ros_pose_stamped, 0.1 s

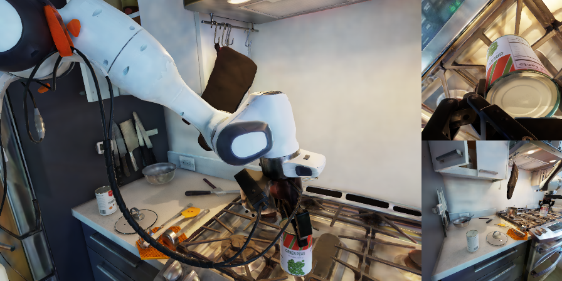R 511 -392 182, 11 -14 -98, 70 72 -2, 75. Camera 5 -572 564, 75 61 -26, 61 -78 -8
pose: {position: {x: 0.5114, y: -0.3922, z: 0.1817}, orientation: {x: 0.373, y: 0.923, z: -0.042, w: 0.078}}
gripper: {position: 0.0753}

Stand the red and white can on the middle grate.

pose: {position: {x: 0.5298, y: -0.4367, z: 0.1619}, orientation: {x: 0.381, y: 0.920, z: -0.034, w: 0.083}}
gripper: {position: 0.0356}
